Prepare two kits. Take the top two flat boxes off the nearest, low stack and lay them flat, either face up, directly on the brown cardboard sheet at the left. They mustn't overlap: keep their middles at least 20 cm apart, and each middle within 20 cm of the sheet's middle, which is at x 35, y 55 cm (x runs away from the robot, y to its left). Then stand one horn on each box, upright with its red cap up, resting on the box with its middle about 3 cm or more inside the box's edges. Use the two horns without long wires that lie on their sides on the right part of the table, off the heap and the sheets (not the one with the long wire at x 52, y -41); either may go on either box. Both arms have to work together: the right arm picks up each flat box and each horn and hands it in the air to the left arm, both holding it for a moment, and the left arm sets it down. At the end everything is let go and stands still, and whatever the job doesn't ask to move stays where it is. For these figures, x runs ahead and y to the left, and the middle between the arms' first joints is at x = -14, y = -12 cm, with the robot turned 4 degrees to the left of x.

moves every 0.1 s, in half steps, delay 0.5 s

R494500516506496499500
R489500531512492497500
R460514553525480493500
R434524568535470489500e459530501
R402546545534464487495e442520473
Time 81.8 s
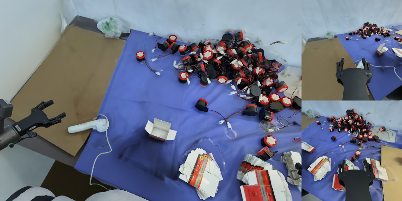C561 R629641277496558581600499505073e589648173 L415643326562530573576501435073e402642205

R385564511527460482495
R376572482520462480494
R381570467515466480500
R386570454511468480500e442470432
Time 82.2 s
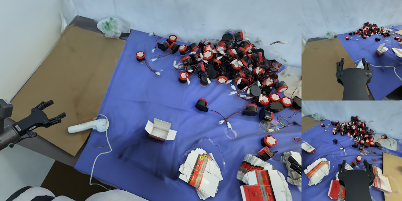C561 R622642287488544589598491517073e584651173 L415643326562530573576501435073e402642205

R389570446509470481500e453454427
R388572438506472480500
R391570436505474481500
R395564435505476481494e449452448
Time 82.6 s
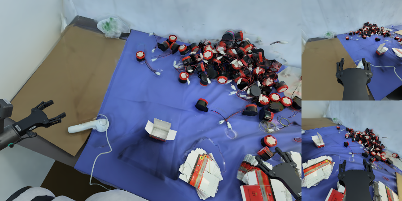C561 R599655285470532590587471540066e571652166 L415643326562530573576501435073e402642205

R396564432502476480494e452446449
R400560430501478482494
R409552437502480484500
R437536456500488489500
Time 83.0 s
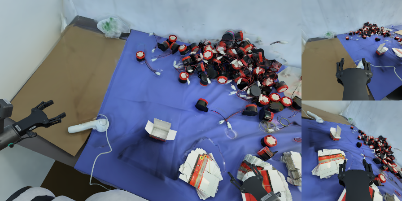C561 R577669274457532584571455554066e559646154 L415643326562530573576501435073e402642205

R460522474500494496500
R482508488
R494502496
hold
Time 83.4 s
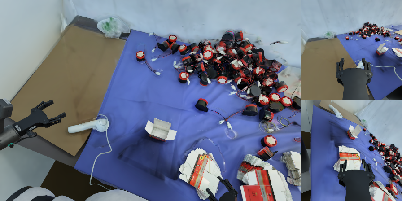C561 R557682260449538577554444563059e549638147 L415643326562530573576501435073e402642205

hold
R487504506501496497466
R475510513502494495466
R451516528505490491477
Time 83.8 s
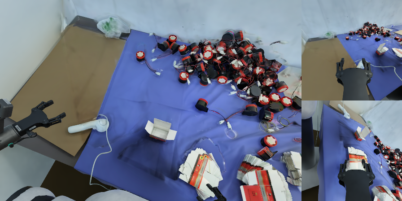C561 R553684257448539576551443564059e543636146 L415643326562530573576501435073e402642205

R434520538506486489494
R429520542507486490500e490528522
R433520540508486492500e499524518
R456522524503492497500
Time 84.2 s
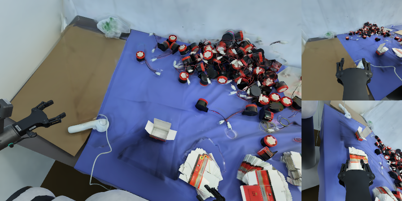C561 R549687258447541574547441566028e542638147 L415643326562530573576501435073e402642205

R479522511
R495514509
R500504511e530504498
R506500513e538502497
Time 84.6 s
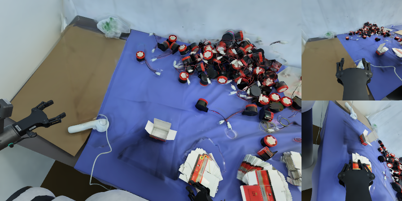C561 R537691265443542571537436568025e539642151 L415643326562530573576501435073e402642205

R506502508
R506500513
R506500515
R506500513
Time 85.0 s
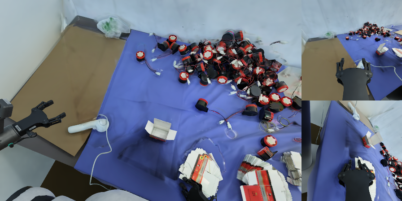C561 R535694267443542571537436567025e540644153 L415643326562530573576501435073e402642205

R507500510
R504502505500498500476
R502502504500498500476
R501500502500500500487
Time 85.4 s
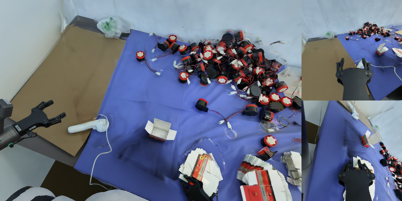C561 R536694269443542571537436567025e544645153 L415643326562530573576501435073e402642205

R500502500500500500489
R499502498499500498490
R499504498499500498490
hold
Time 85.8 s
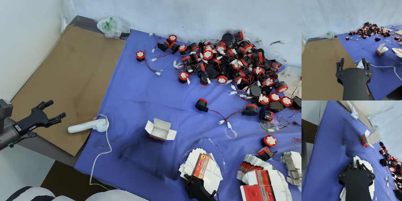C561 R537694271442541570536435567012e545647154 L415643326562530573576501435073e402642205

hold
hold
R500498500505500498490
R502492499513500494490
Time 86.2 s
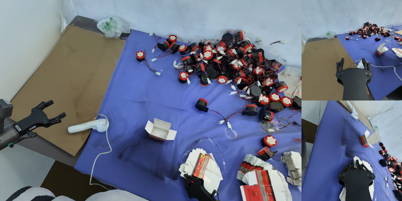C561 R537694271442542570536435567012e545647154 L415643326562530573576501435073e402642205

R502482499521500489490 L508496509505504502495e482482499
R502478499526500484491 L518490521511508506495e474478505
R501462502532500484492e486480484 L537486540521516513492
R503450501534498483494e498478481 L554474559531522517495
R495432504536490482500 L571464572542528521493
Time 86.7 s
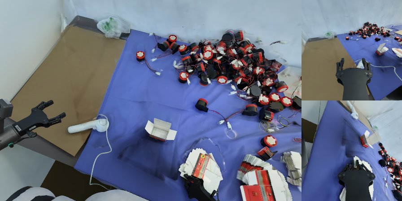C561 R537693271443539572534432564011e543646154 L415643326562530573576501435073e401642206

R495414513540488482500 L579462575545532524495e451502592
R484402544536480487500e568520510 L583462571545534524492e449492599
R476398570527474492500e634540527 L583468564544534526495
R460396583523466497500 L583468555544534526493
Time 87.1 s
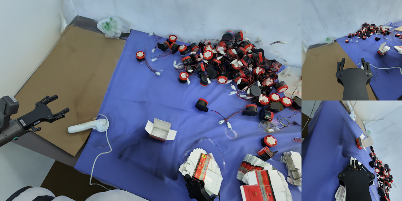C561 R537686271447530579525416548004e540644152 L421639334567524571568518429064e396641212

R458398588519466498500 L585468550544534526495
R456404594518466496500 L588470540544532526492
R451408593520466496500 L588472531544532526494
R446414596518466496500 L590476517543534529492
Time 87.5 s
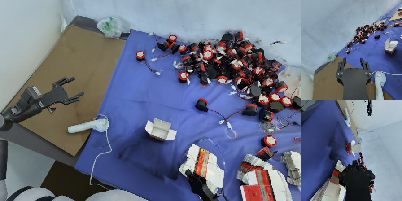C561 R533667281436515576512405529001e553649159 L440631349580515558541557429055e387640233

R442418597518466496500 L592478510542532532495
R439424599518466496500 L593480494542532532493
R434424599517468499500 L597482482542532532495
R440430592515470500500 L592486466538530531493
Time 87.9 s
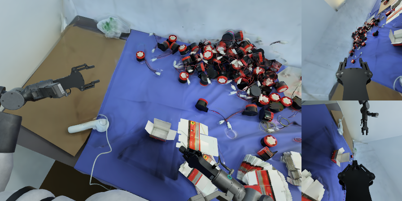C561 R526651297422509562506402521001e574657179 L455626356588515545516581443047e383636250

R446436585514472498500 L588488457534528529495
R462454563510482498500 L563492464524520520493
R475468537508488499500 L540494472516512512495
R489484516504494500500 L519498488507504506500
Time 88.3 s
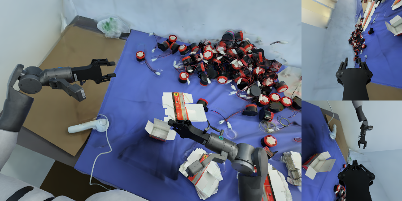C561 R513636317410504544501401512001e582660213 L474623356592524531485594470039e381627265

R495490504 L508498494
R497494499e510494502
R497494499e510494502
hold
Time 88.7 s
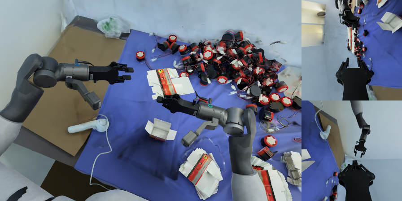C561 R505627330405502530499400504001e581655236 L487621349591534523467594491031e381621272

R500496500
R500496500
hold
hold
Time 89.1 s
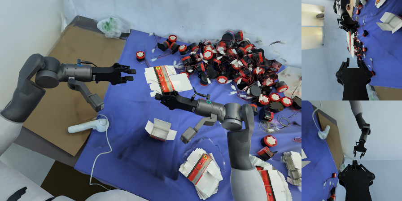C561 R505627330405502530499400504001e581654238 L488621348591534523467594492031e381621273

hold
hold
hold
L507504501501500493500
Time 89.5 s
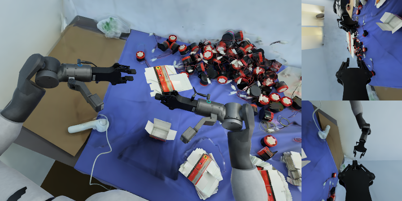C561 R505626330405502530499400504001e582654239 L488621348591534523467594491031e381621273

L517508504502500484500
L532518503502502471500
L543526508504500459500
L552530508501500458500
Re515492500 L556526508501500462500
Re517490499 L549512507501500478500
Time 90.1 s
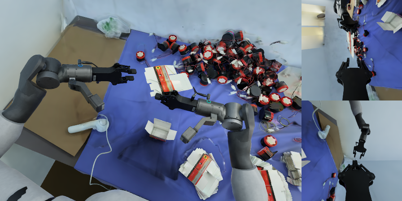C561 R505626330405502530499400504001e582654239 L489622349593530523471596493031e384627272

L540502507499502492500
L520496506499500498469
L506500504500500500469
L502502499500500500481
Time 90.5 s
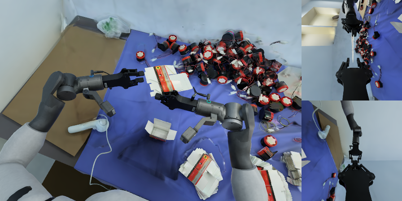C561 R505626330405501530500400503001e582653239 L499627351597503524498600497031e392642270

hold
hold
hold
hold
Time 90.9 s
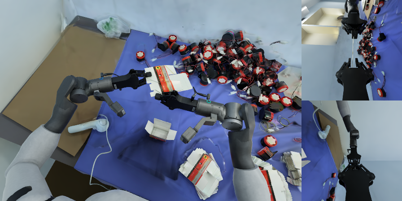C561 R505626330405502530499400503001e583653239 L504627352597500524501600496001e398648271

hold
hold
hold
R500498500500500500521
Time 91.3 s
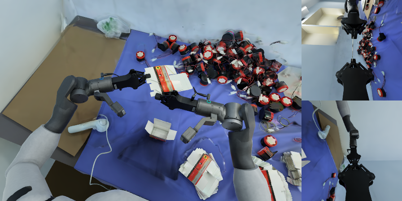C561 R505626330405502530499400504003e584652238 L504627352597500524501600496001e398648271

R500498500500500500521
R501500497500500500516
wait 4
R512500488500500500505 L484506509500496500499
R523498479500500500505 L472512516499492503499
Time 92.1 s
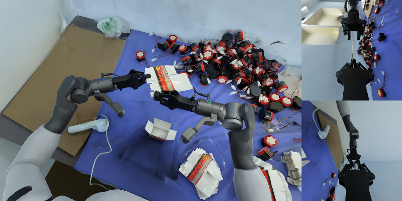C561 R505626330405502530499400503021e585652238 L504627351597500524501600496001e398648271

R553502451496498506507 L437528536496480506499
R574504429492498512505 L411540550495472509499
R580534415481508517507 L390552559493466510499
R574554404472514521505 L383554562493464510499
R565578399466520517506 L379556564491462510499
R559582400465526511500 L379554564491462510499
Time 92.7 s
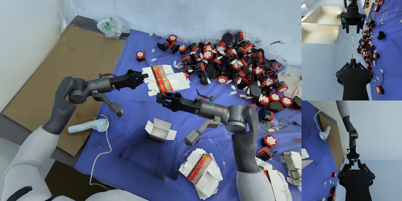C561 R510625324404500529502400505026e588653230 L498629355595501530500600495001e397647268

R550586400467530506507 L379554564494464511499
R548590400468530501505 L379554564493464510499
R546592401465532500507 L379554564493462510499
R546594401464534498505 L379554562493462510499
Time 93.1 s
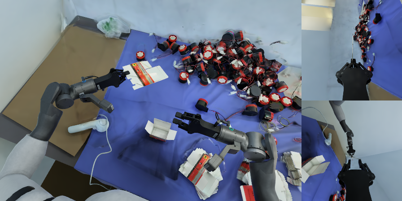C561 R526635306408493538516404521034e595651204 L476640367585509552495599490001e392647260

R544594400465534496507 L380552561493464510499
R544596400465536496505 L379552562493464510499
R541590408467534495507 L381550563493464510499
R537584416469532494505 L386552563495466509499
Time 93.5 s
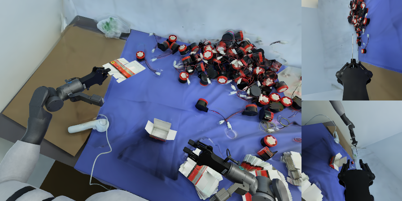C561 R536652287419502559525411538041e591642171 L452651380568518571491598483001e391646255

R526558440479524496507 L406560559494472507499
R517536460488516497505 L419570555493476505499
R508516483495506498500 L439572551493482503499
R502504495 L453574547492486501499
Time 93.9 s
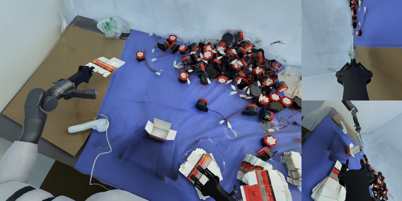C561 R546674266438523575534422552050e575628147 L425664394543527586489596475001e392647257

L467556534496492500499
L478538525497494499499
L489518514
L498506505
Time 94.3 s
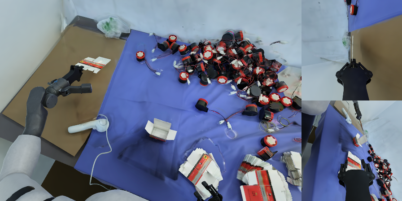C561 R549680259445530578537425555055e566623141 L411676403529532590490595470001e395647263

hold
hold
hold
hold
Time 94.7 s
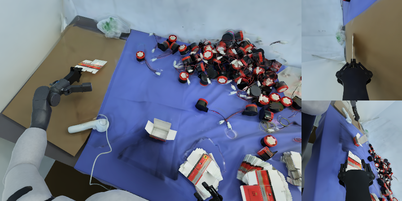C561 R549680259445530578537425555055e566623141 L406685408525534590491594467001e398648269

R489508509496504502466 L497504499493500503519
R480516520495506502466 L497508499486500504519
R458526538490510507477 L498512496477500508515
R444536551486516508494 L498520495467500510500
R435536555486516508500 L498518490465500511500
R436534554486514508500 L495516489465500511500
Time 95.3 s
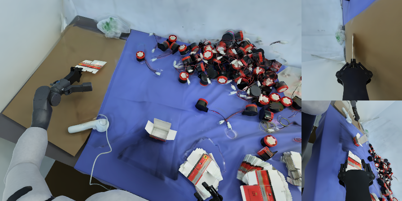C561 R548681259446531578538426556045e565624141 L406686408525537590490593465004e398647271

R458526538492508508500 L493508479479502507500
R477522521 L489496470
R496518511 L487500466
R501506508 L490502472
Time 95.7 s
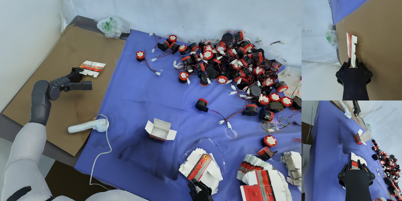C561 R538690269454539580548435559022e559632144 L405692406521560577484580443019e397645273

R507500510 L494500485
R509500511 L496500495
R510500513
R510500513
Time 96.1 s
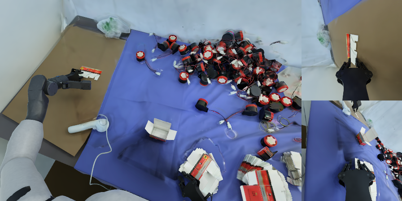C561 R534694273454539580550437559022e556638147 L404692401521564574482577438019e395643273

R509500511
R508500509
R507502506499502498479
R503502503499502498479
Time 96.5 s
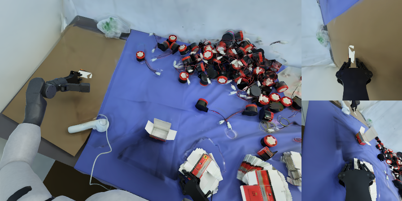C561 R535694275454539580551437559022e557640148 L403692399521564574482577438019e394643271

R501500502500500500489
R500500500500500500490
R500502500500500500491
R500502500500500500491
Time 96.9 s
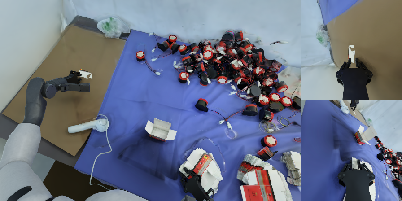C561 R537694277455539580550437559012e558641149 L403692399520564574482577438019e394643271

hold
R500498500505500496491 L504484494504500498500
R502492499511500491491 L507470490507502497500
R499484498518500486491 L515436478515506495500
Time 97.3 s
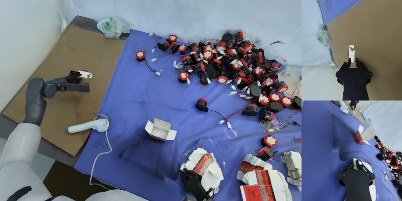C561 R537694277455539581550436558011e557641149 L403691399521564574482577438019e393643269

R499480498522500481492 L522406471523510492500
R497466499526498480493 L530388463525512493500
R497454499527496477494 L536384458523514492500
R497436503533494475500 L561392454512516493500
R495422509535490476500 L579406452500516496500
R483408531531478482500 L593408453498520496505
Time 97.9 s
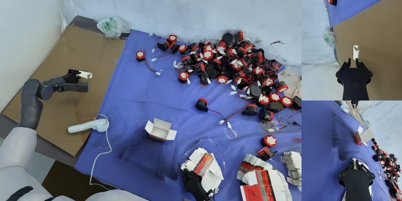C561 R537691277459532585541423549006e555639148 L407676395527553580484585449019e390642263

R473398553527468486500 L595408452498524496505
R467390575525462491500 L598416449498526496500
R462394582522458495500 L599420448501528497500
R455398587522456495500 L603426446503532497500
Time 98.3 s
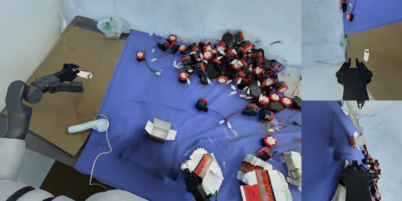C561 R537680278459521589526409533002e555639148 L417657387537547580484588456019e386641256

R451404587520456496500 L605430445505534496500
R443410590518456496500 L608440442505538496500
R440416592517458495500 L613446440507542497500
R435420592517458495500 L614456437509548496500
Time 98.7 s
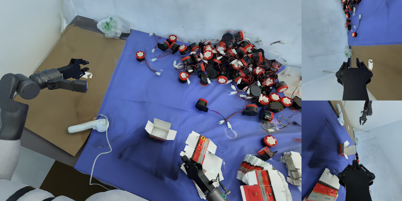C561 R529658293436510576512404524001e570650165 L440638375555546570478588459024e384637258

R433422591518458496500 L615464434511552495500
R437430586516462497500 L607478440512550497505
R443436579514464498500 L601486442512548497505
R459456557510474498500 L572494460509534496500
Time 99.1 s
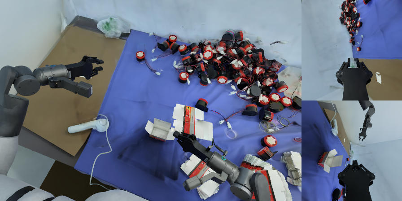C561 R518642311416505554504401515001e584658199 L463626363574541552471591470024e382632263

R476472539505486498500 L544498476505522498500
R489488516504494498500 L521500489502510499500
R495492502 L507498497
hold
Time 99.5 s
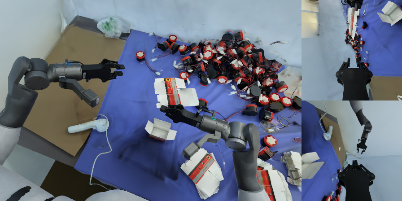C561 R506629327405502531500400506001e585655230 L484621351589535527466593488028e382626270

hold
hold
hold
hold
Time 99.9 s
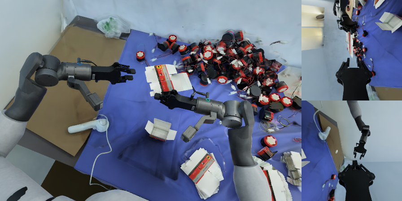C561 R504627330404502527499400504001e584651240 L488621349591535522466594492028e383625274

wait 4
L509504500501502493500
L517508504502502484500
L531518506504502470500
L540524507505502461500
L549524507502504460500
Re513490501 L554522509503504462500
Re515490500 L547510508501502478500
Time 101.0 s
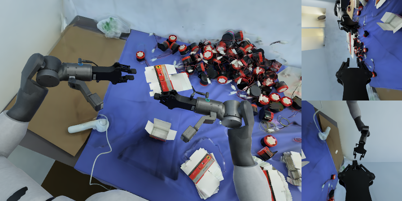C561 R504626330404502526499400503001e584651240 L489621349593529521471596494028e386630273

R503504501 L538502507499500492500
L519496505500500500471
L507500501500500500471
L498500501500500500483
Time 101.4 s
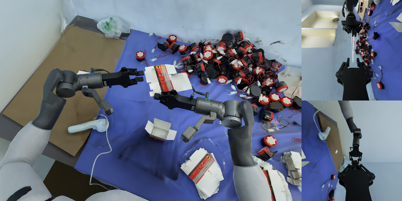C561 R503626330403501526499400503001e584651240 L500626351598501519499600498028e397646272

hold
hold
hold
hold
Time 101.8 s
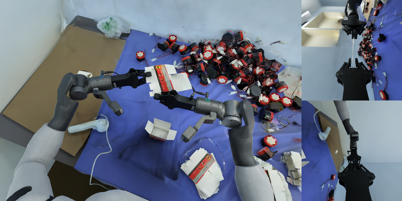C561 R504626330404502526499400503001e586650240 L504626351598500519501600498001e403650272

hold
hold
hold
R501502502500500500521
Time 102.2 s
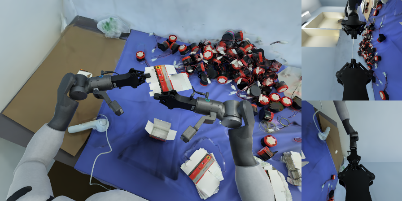C561 R503626330404502526499400503003e586650240 L504626351598499519501600498001e403650272

R501502502500500500521
R500500500500500500516
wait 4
R510498489 L487506501501496502499
R523498477 L473510503499492503499
